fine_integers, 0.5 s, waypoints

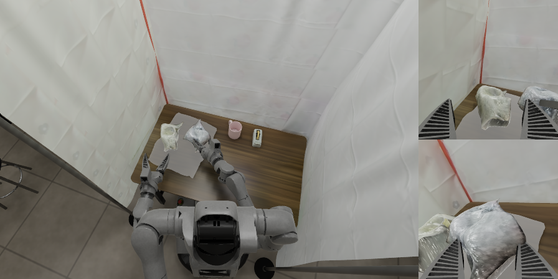R 548 74 102, 80 40 -45, 26 -91 -33, 93. L 404 311 191, 98 -5 -21, -3 -99 11, 119. Camera -136 22 1375, 48 0 -88, 1 -100 0
54782,7421,10198,-23614,-893,-13264,9250,40374,31108,19129,23642,714,19018,11911

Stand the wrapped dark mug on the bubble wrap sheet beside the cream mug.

55064,7876,10224,-23562,-1003,-13311,5268,40374,31109,19117,23654,714,19004,11966
